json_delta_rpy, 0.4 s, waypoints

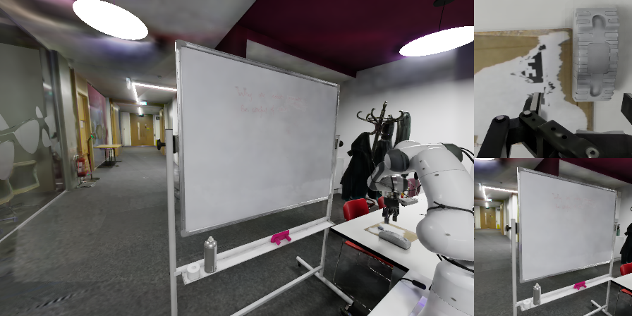R 332 -569 107, -12 2 -99, 11 99 0, 88. Camera -37 808 639, 86 -50 -14, -50 -87 4

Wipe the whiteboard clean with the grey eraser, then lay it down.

{"arm": {"position": {"x": -31.4, "y": 29.9, "z": -37.2}, "rotation": {"roll": 0.1, "pitch": -0.2, "yaw": 1.3}}}
